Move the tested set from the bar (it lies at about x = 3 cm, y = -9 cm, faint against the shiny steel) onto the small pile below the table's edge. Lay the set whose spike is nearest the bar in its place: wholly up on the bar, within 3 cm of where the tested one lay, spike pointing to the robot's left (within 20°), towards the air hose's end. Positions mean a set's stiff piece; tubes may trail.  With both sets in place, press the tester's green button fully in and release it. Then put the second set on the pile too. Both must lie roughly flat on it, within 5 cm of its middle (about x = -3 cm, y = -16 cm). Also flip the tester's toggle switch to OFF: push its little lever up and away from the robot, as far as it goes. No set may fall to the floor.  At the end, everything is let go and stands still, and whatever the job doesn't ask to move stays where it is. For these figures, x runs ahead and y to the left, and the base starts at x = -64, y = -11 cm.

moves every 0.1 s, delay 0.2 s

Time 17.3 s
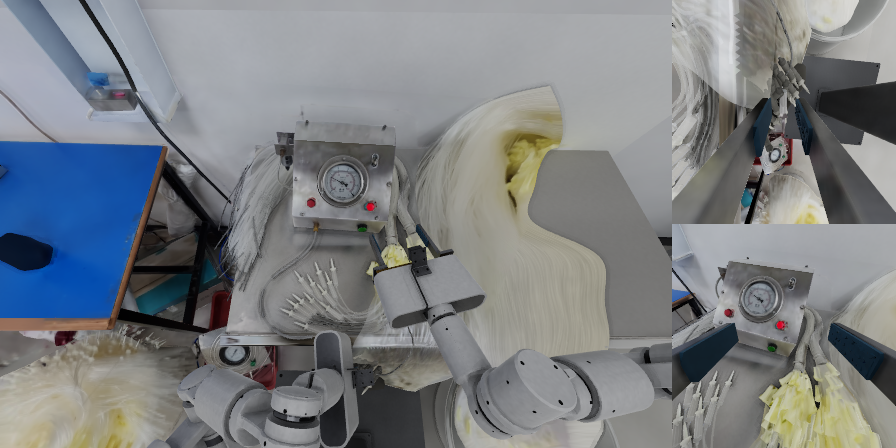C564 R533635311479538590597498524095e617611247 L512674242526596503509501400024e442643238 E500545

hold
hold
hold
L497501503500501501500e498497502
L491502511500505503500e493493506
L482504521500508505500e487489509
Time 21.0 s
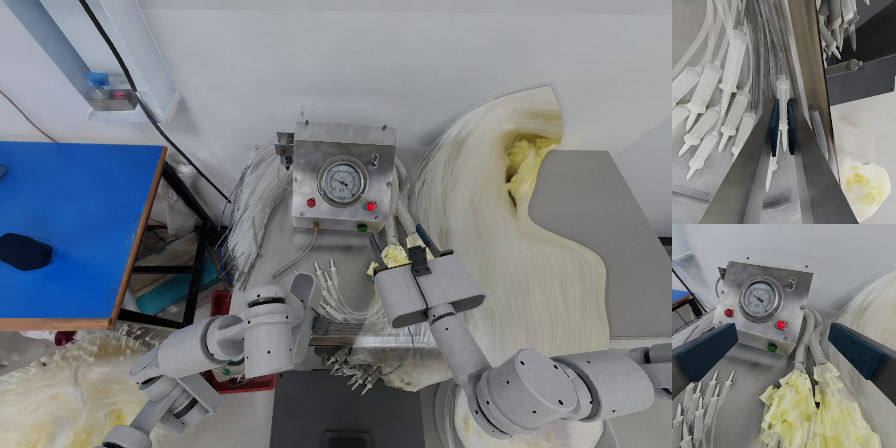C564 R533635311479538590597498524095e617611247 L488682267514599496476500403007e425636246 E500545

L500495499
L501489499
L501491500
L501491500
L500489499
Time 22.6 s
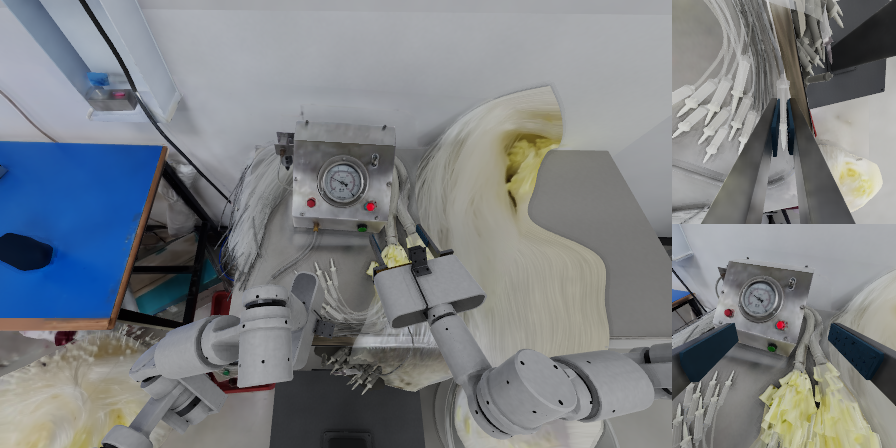C564 R533635311479538590597498524095e617611247 L490673264513599495476499403006e428631247 E500545

L509501494500494499500
L509500495501495499500
L509500495501495500500
L509500495500494500500
L509501495500494500500
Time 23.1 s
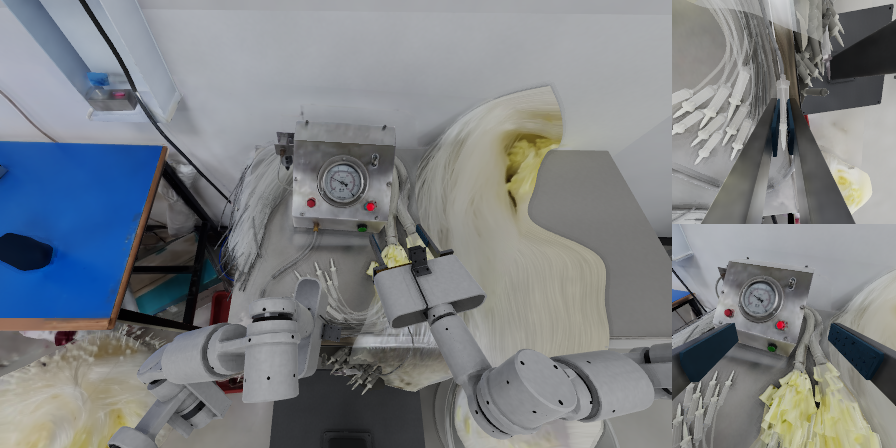C564 R533635311479538590597498524095e617611247 L494673262514599497486499401006e431632246 E500545

L509501495501494500500
L505500497
L503503498500498500500e498498501
L504507499500496500500e498500501
L502505500501496500500
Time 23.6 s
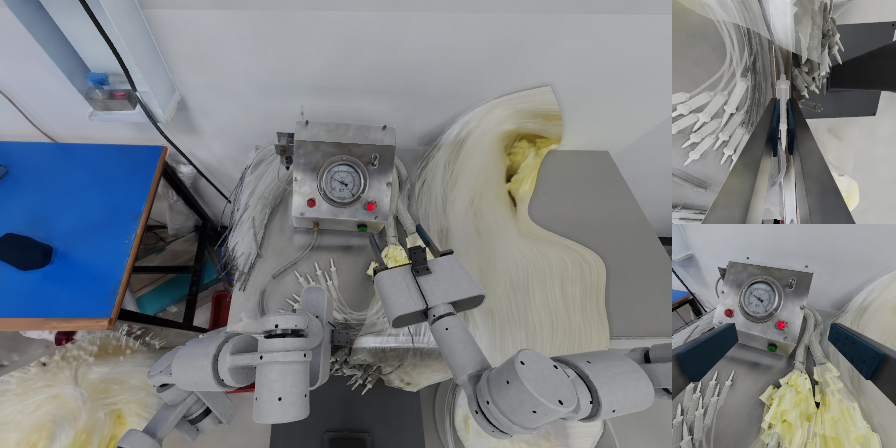C564 R533635311479538590597498524095e617611247 L499674259515599499496500400006e434633245 E500545

L499503501
L498504501
L499503501500500500511
L500501500500501500511
hold
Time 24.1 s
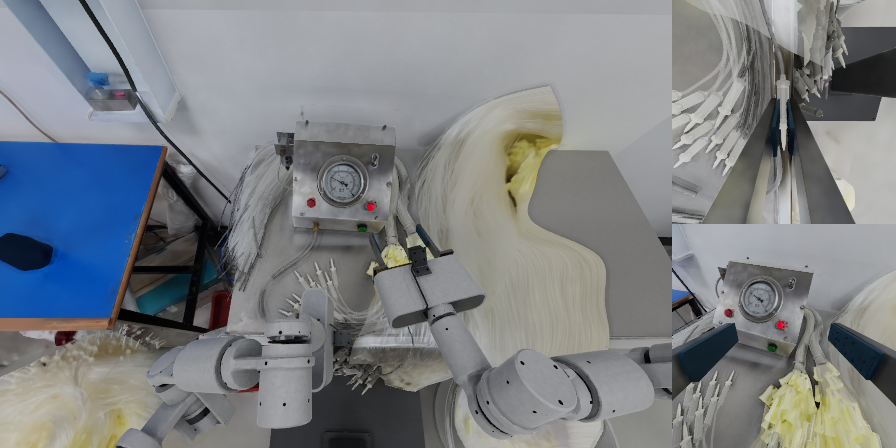C564 R533635311479538590597498524095e617611247 L499676259515599501500501400009e434634245 E500545

hold
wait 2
L500494500
L501489499
L502489500500499497509
L502492500500499493509
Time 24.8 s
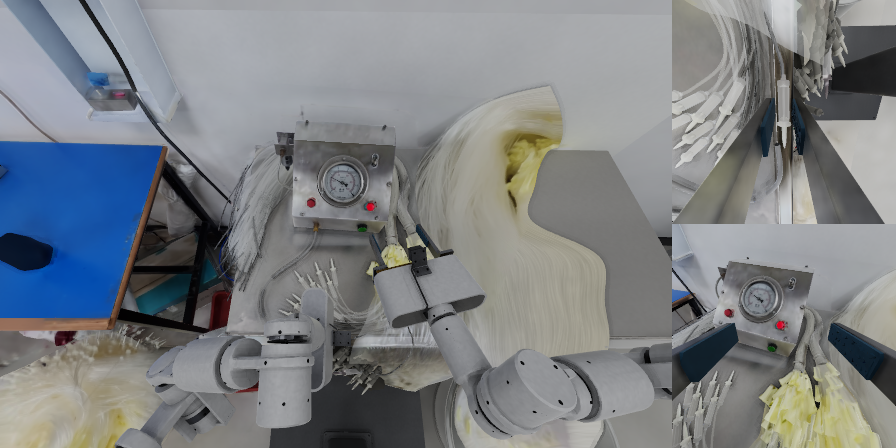C564 R533635311479538590597498524095e617611247 L498675259514599501499501400016e433634245 E500545

L501491500500500492500
L501490500500500492500
L501494500500499496500
Le495496502
Le496496502
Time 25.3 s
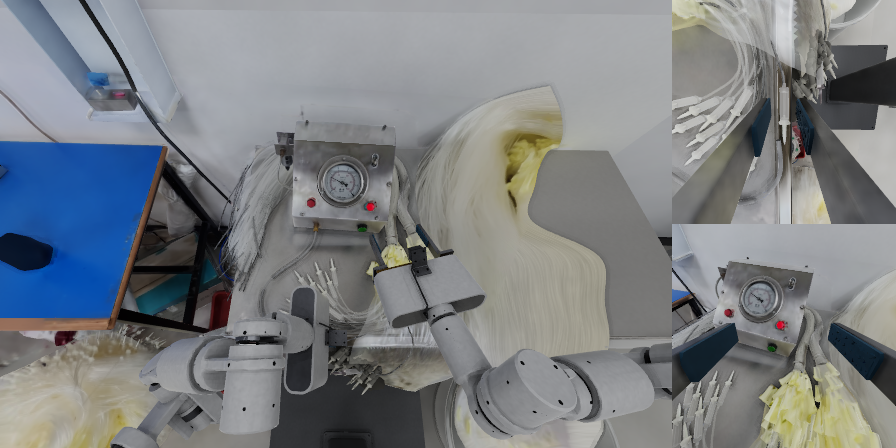C564 R533635311479538590597498524095e617611247 L500669259526597501500501400025e430635246 E500545

hold
hold
hold
R499502502e499502500
R495509507498502501500e493506500
R489518513496503501500e484511500
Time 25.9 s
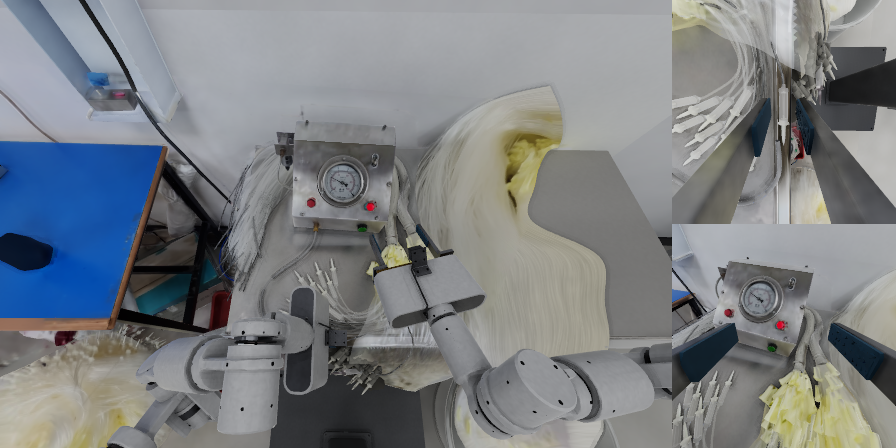C564 R533635311479538590597498524095e616611247 L500669259526597501500501400025e429634246 E500545

R485526517494504500500e477515499
R483534518492505500500e472518497
R482541516492505499500e469519496
R483545513491505498500e468520494
R485547509491505498500e469519492
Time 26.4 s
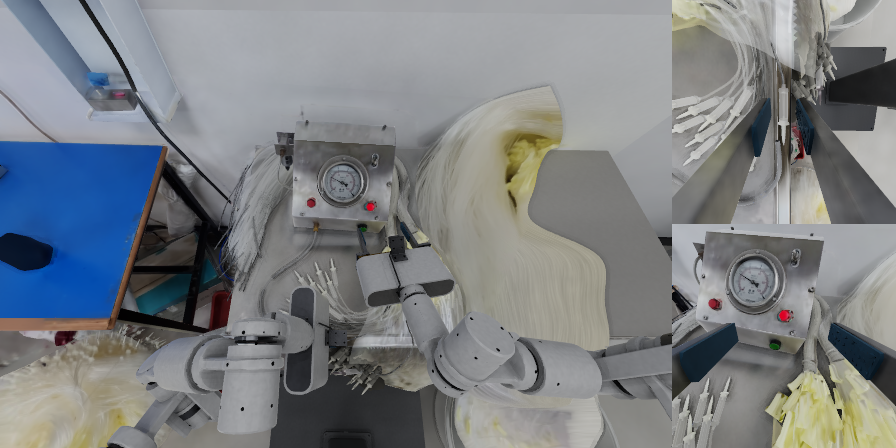C564 R526651320487549586599501515095e605619246 L500669259526597501500501400025e429634246 E500545

R487546505492504499500e472517491
R490541502492503498500e476514491
R493532499494503498500e480510493
R495518498497502499500e488505495
R498506499e496502498
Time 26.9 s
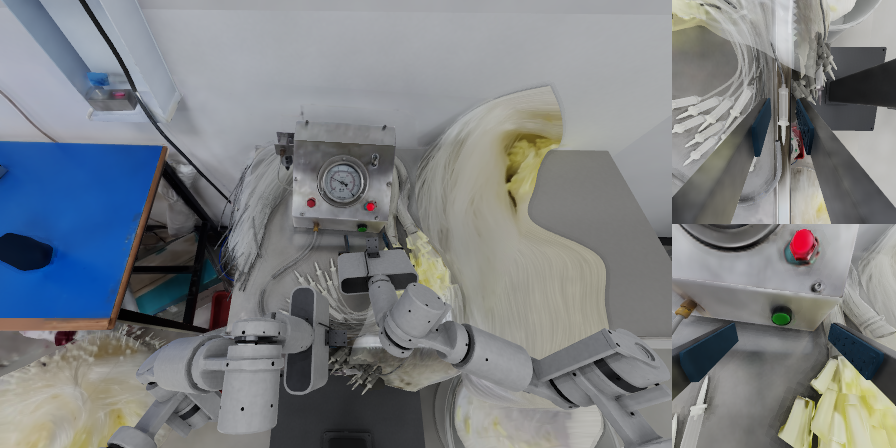C564 R520672323494561579600499508095e592626243 L500669259526597501500501400025e429634246 E500545

hold
hold
hold
hold
R500499502500500500460
R499498504500500500460
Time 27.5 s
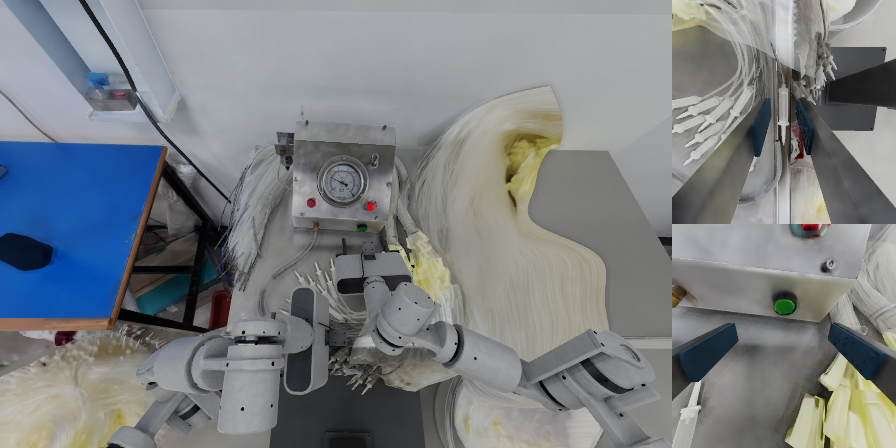C564 R519675323496562578600499507095e589628242 L500669259526597501500501400025e429634246 E500545

R499499504500500500460
R500500503500500500460
R500500503500500500460
R499501503500500500460
R499500504500500500470
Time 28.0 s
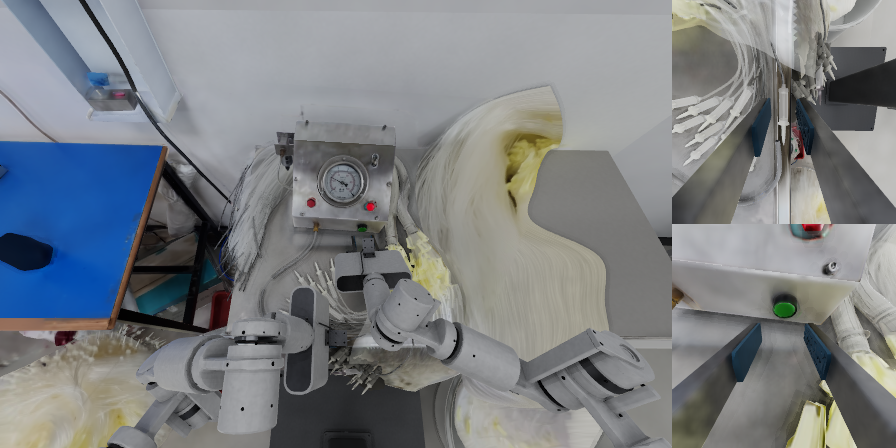C564 R519675324496562578600499507030e588627242 L500669259526597501500501400025e429634246 E500545

R500500504500500500484
R500500503
R500500503
R500500504
R500500504
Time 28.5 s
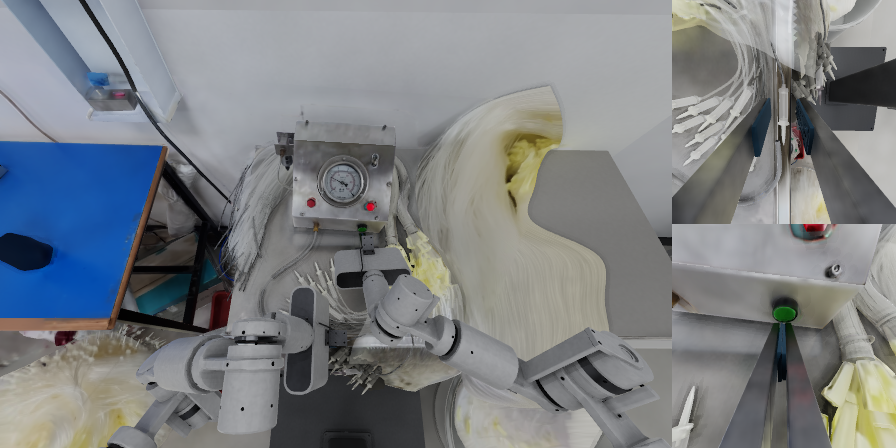C564 R519676326496562578600499507000e588627242 L500669259526597501500501400025e429634246 E500545

hold
R499500501
R500500502
R500500503
R500500502
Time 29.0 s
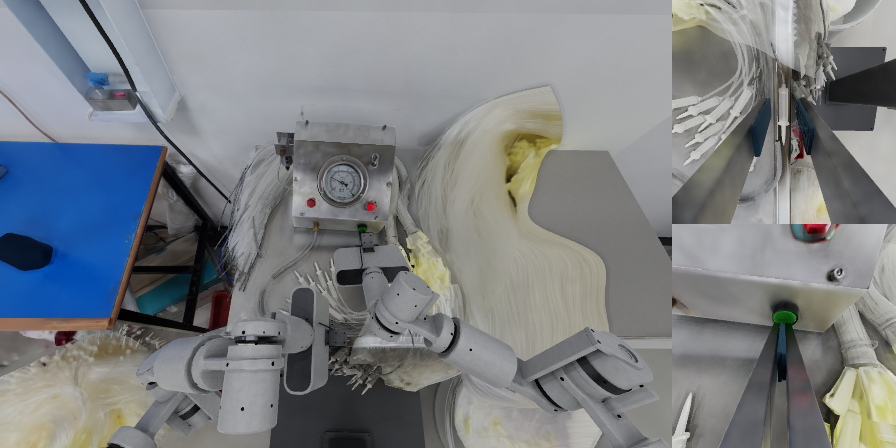C564 R519676327496562578600499507000e587627241 L500669259526597501500501400025e429634246 E500545

R500500502
R500500502
R499499502
R499500502
R500500502
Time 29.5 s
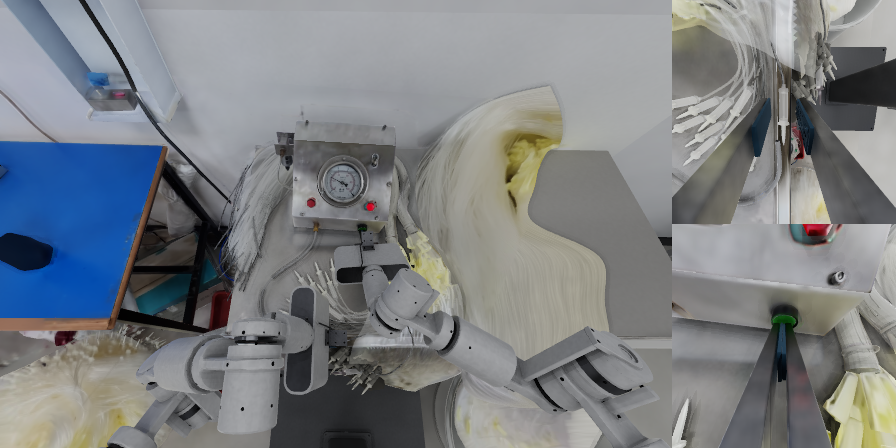C564 R519676329496562578600499506000e587627241 L500669259526597501500501400025e429634246 E500545

R500499502
R500499502
R500500502
R499500502
R500499502
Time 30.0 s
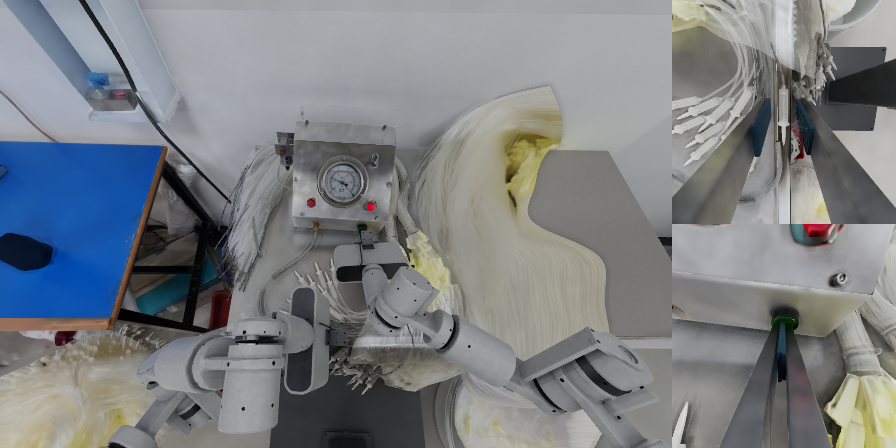C564 R519676329496563578600499506000e586626241 L500669259526597501500501400025e429634246 E500545

hold
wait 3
R501501496 L498506500
R503502491 L495511501
R503502493 L495509501
R502499493 L498508500
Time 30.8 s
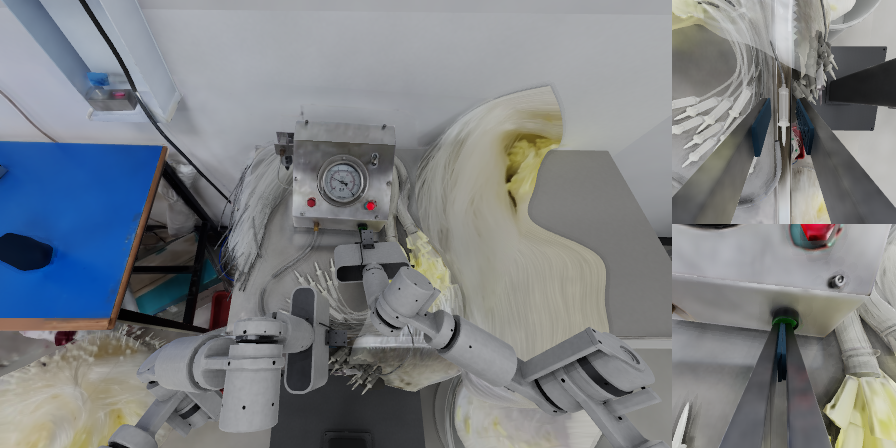C564 R519675329495562578600499507000e587626241 L499671259526597501500501400025e428635246 E500545

R500495491 L500510500
R500491494 L500510500
R500488497 L500507500
R500492498 L500504500
R500493498 L500503500
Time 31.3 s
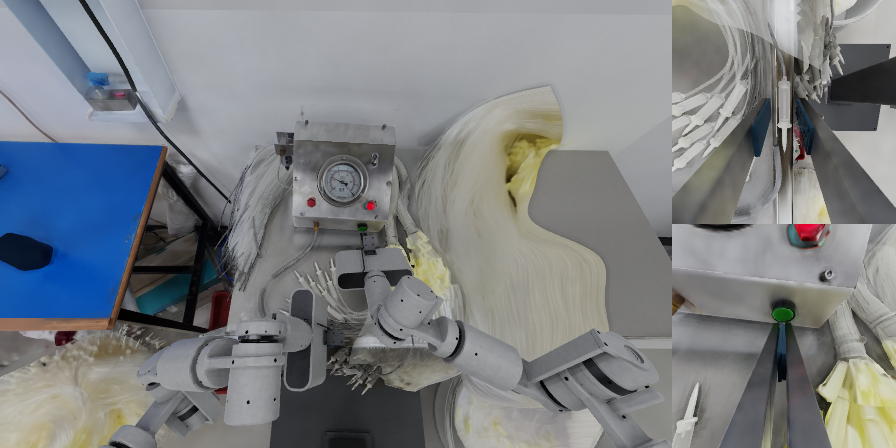C564 R520673325496562578600499507000e589626242 L499676260526597501500501400025e426639245 E500545

R500491498 L500503500
R500492499
R500497500 L500500500500500500482
L500500500500500500482
L500500500500500500491
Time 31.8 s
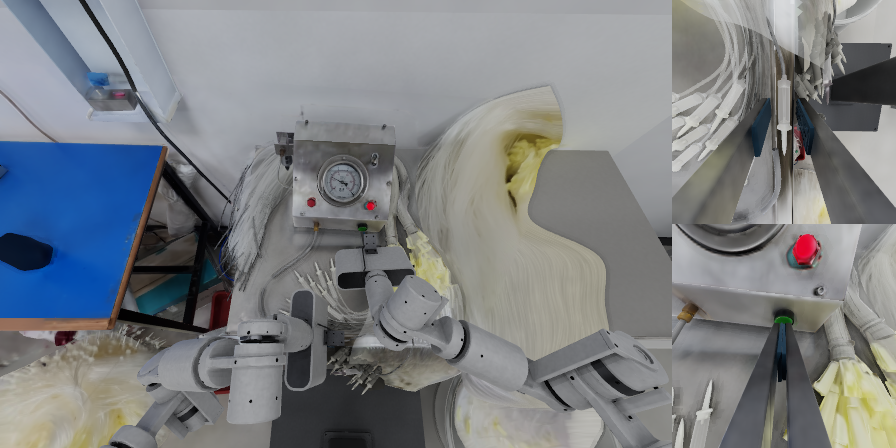C564 R520669324496562578600499507000e589624242 L499677260526597501500501400020e426639245 E500545

hold
hold
hold
R500495499 L501494500
R500491498 L501488499
R500492499 L500490499
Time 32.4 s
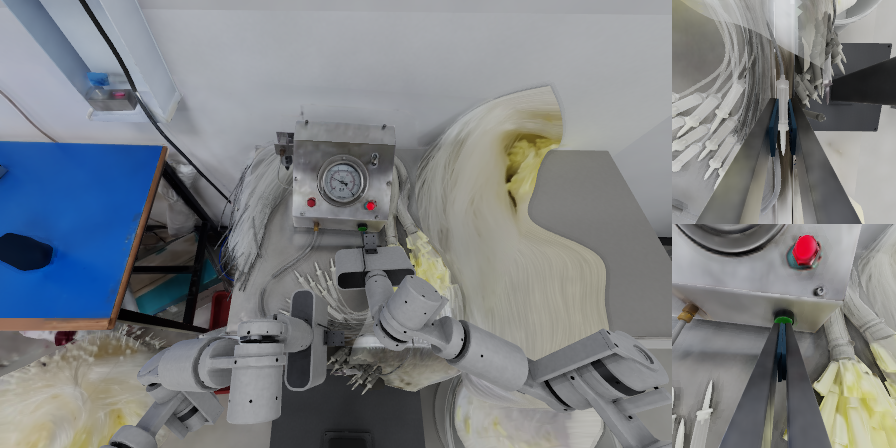C564 R520669324496562578600499507000e589624242 L499677260526597501500501400008e426639245 E500545

R500492500 L501492497
R500489500 L502490496
R501488502 L503489494
R501489504 L503490492
R501494503 L501495495
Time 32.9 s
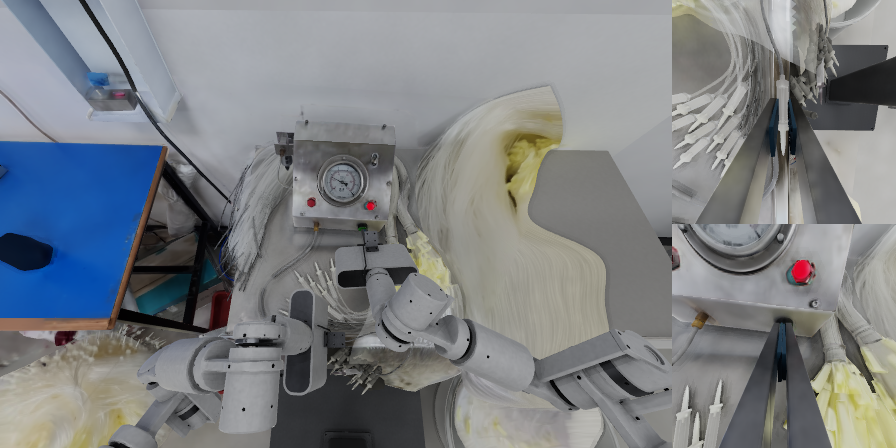C564 R520664324495562578600499507000e589622243 L499672258526597501500501400008e428636246 E500545

Le496496502
Le496497502
hold
hold
hold
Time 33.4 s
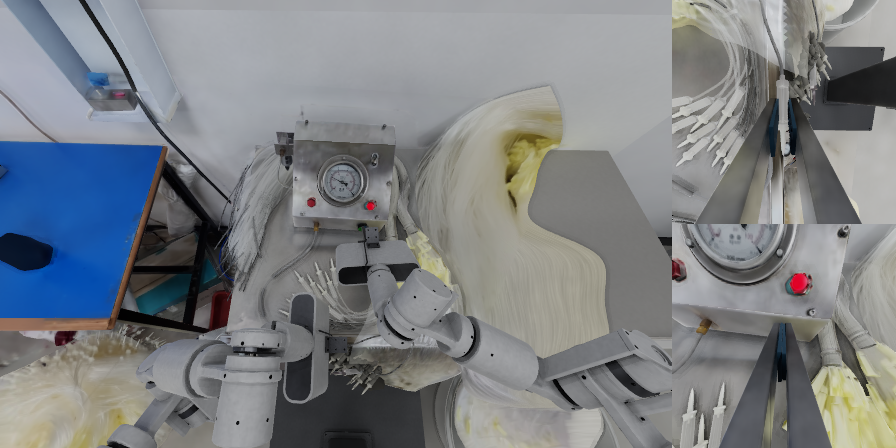C564 R520662325495562578600499507000e589620243 L500670256526597501500501400008e429635246 E500545

L510510493500504500500e505504497
L528527478500513500500e516513492
L530529475499515500500e518514490
L515513488499507500500e509507495
L503502498
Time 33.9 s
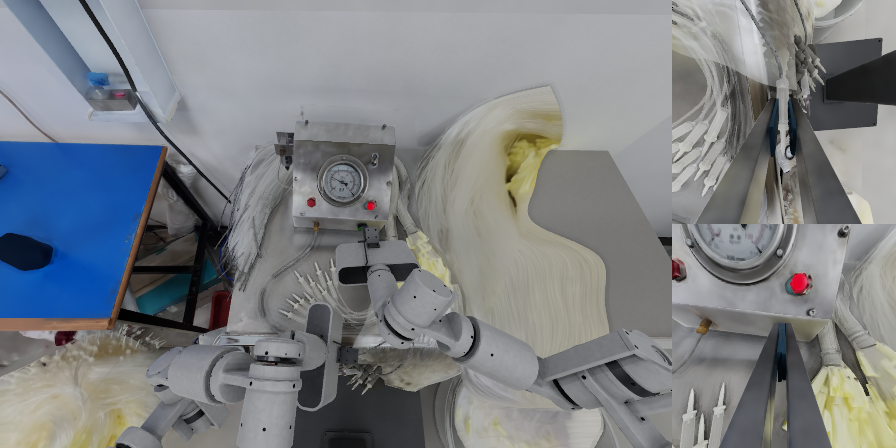C564 R520662325495562578600499507000e589620243 L508678249525597496485500401008e432637245 E500545

hold
hold
hold
L500506499
L500512499
L500508499
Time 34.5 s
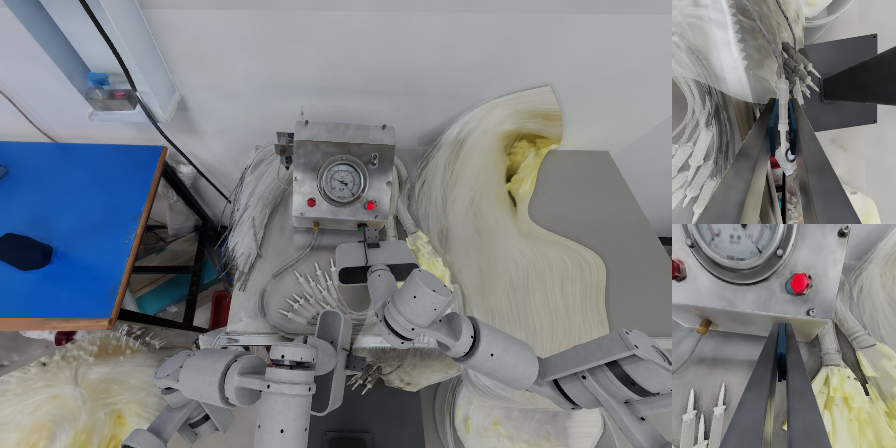C564 R520662325495562578600499507000e589620243 L509679249525597496484500401008e434639243 E500545

L500507500
L500511500
L500512500e501514492
L500512500e502515491
L500512499
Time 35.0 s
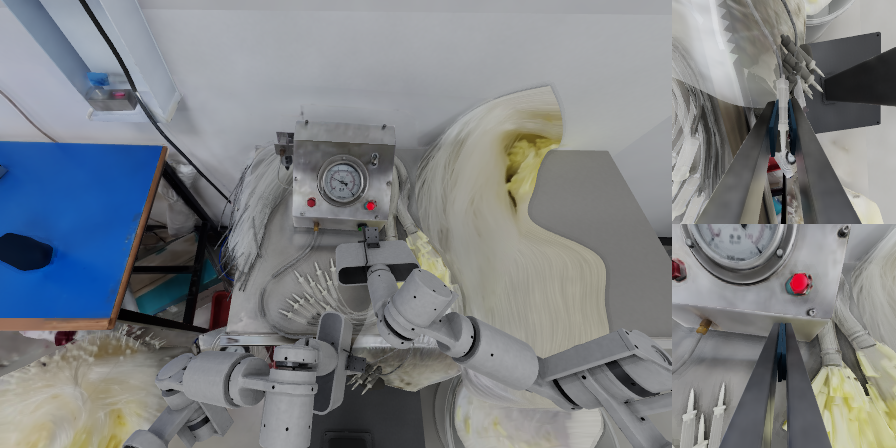C564 R520662325495562578600499507000e589620243 L509684249526597496484500401008e433642242 E500545

L500512500
L500511500
L500511500
L500508500e503512492
L500505500e505511492
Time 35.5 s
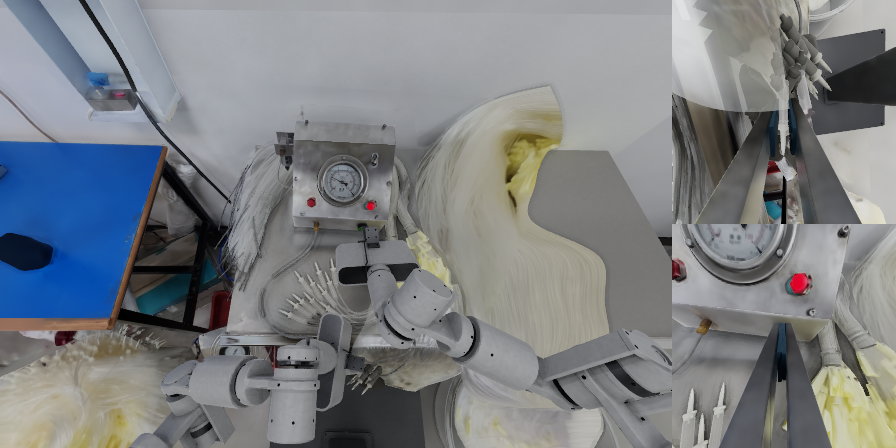C564 R520662325495562578600499507000e589620243 L509691249526597496484500401008e433648239 E500545

L501502499500499500509
L500500499500500500509
L500500500500500500505
hold
hold
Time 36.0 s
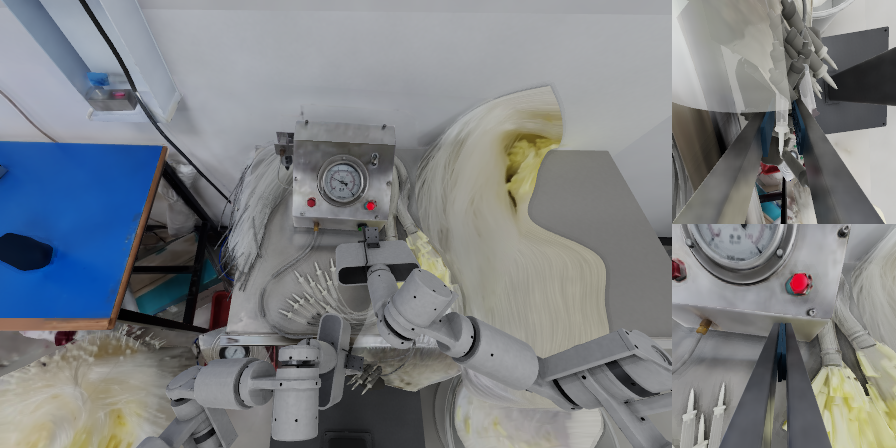C564 R520662325495562578600499507000e589620243 L509693249525597496485500401017e434651237 E500545

hold
L500494499
L501488499
L502490500
L501490500
L500489500
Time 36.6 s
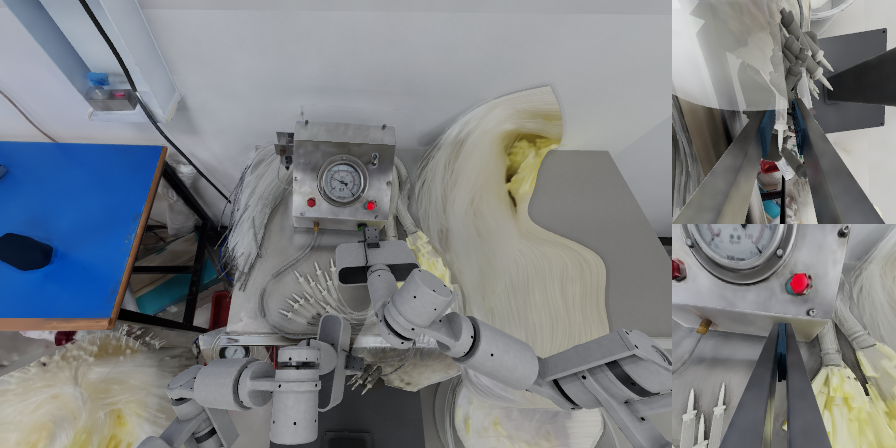C564 R520662325495562578600499507000e589620243 L509690249525597496485500401017e435650238 E500545

L500489497500500499523
L500489495500500499523
L500489495500500500512
L500489494
L500489494
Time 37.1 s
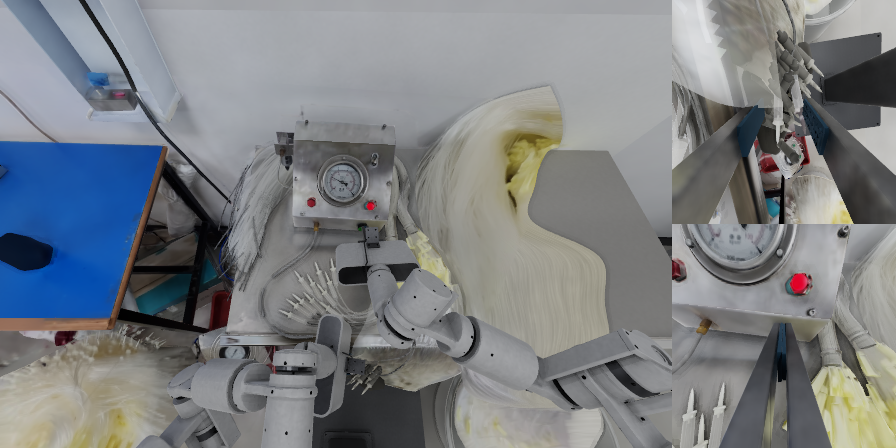C564 R520662325495562578600499507000e589620243 L509684247526597496485500401039e436647239 E500545

L500489494
L500494497
hold
hold
hold
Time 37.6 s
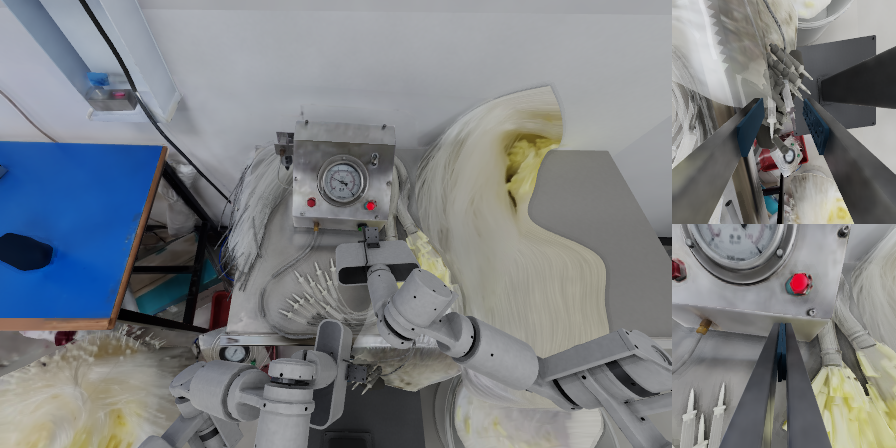C564 R520662325495562578600499507000e589620243 L509680244526596496485500401039e438645239 E500545

R500497506501498500500e503499501
R500489522503495501500e509496503
R503478540506493502500e514492505
R507468550509491502500e518489506
R511462551510491502500e520488506
R513463543510494502500e517489505
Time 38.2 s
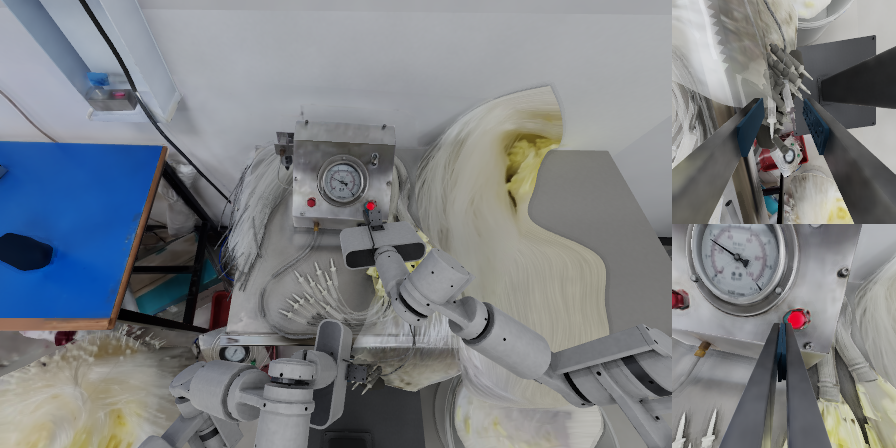C564 R521655337487556582599499516000e593618245 L509680245526596496485500401039e438645239 E500545

R510475527507497502500e511493503
R504491510e504498501
R501498502
hold
hold
